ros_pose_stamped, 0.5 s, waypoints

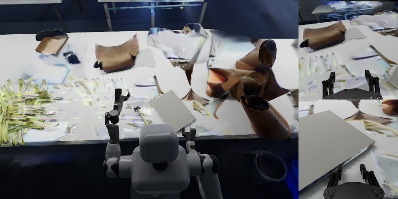R 362 -265 18, 94 -6 -34, -6 -100 0, 44. L 572 231 245, 95 -14 -29, -15 -99 0, 72. Camera -177 43 1282, 55 -1 -83, -2 -100 -1
right_pose: {position: {x: 0.3624, y: -0.2653, z: 0.0182}, orientation: {x: 0.820, y: -0.025, z: 0.572, w: 0.020}}
right_gripper: {position: 0.0445}
left_pose: {position: {x: 0.5723, y: 0.2314, z: 0.2454}, orientation: {x: 0.799, y: -0.061, z: 0.596, w: 0.043}}
left_gripper: {position: 0.0724}

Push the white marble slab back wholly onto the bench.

right_pose: {position: {x: 0.3748, y: -0.2584, z: 0.0193}, orientation: {x: 0.819, y: -0.025, z: 0.573, w: 0.016}}
right_gripper: {position: 0.0457}
